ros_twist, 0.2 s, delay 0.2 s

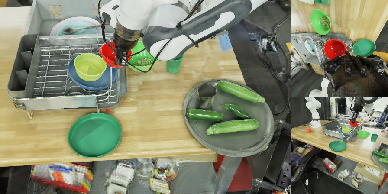R 738 79 244, 33 -7 -94, -56 79 -26, 4. Camera 285 673 941, 33 -56 -76, -86 -51 0

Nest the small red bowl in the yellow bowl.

twist: {linear: {x: 0.138, y: 0.002, z: -0.025}, angular: {x: 0.07, y: -0.02, z: -0.03}}
gripper: {position: 0.000}
